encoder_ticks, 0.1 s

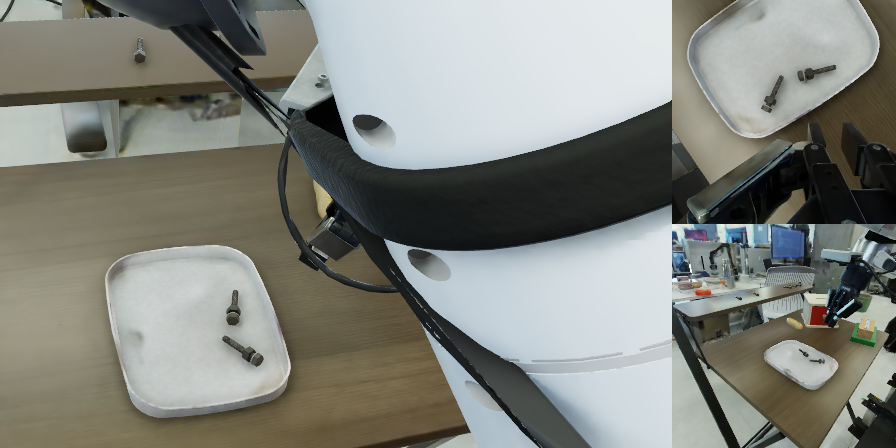R joints 57 36 -60 -128 76 130 59, 551 32 115, 16 34 -93, 90 -43 0, 22. Camera -97 213 690, 74 -22 -63, -17 -98 15
2693,2461,1367,591,2915,3525,2716,22

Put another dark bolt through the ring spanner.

2693,2397,1405,489,3123,3576,2628,22
